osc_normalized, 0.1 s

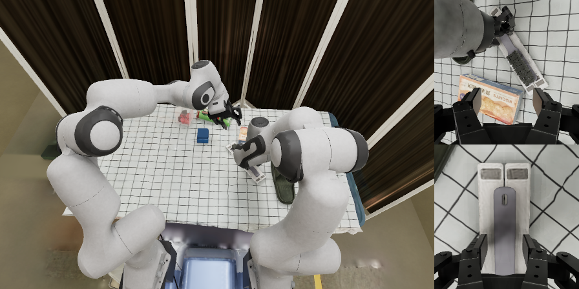R 447 -175 41, -4 -4 -100, -63 78 0, 39. L 534 -60 246, -9 -41 -91, -8 91 -41, 56. Camera -139 -12 1109, 55 1 -84, 6 -100 3

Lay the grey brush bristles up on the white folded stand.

[-0.002, 0.000, 0.093, 0.000, 0.000, 0.000, 0.09, 0.000, 0.000, 0.000, 0.000, 0.000, 0.000, -0.31]
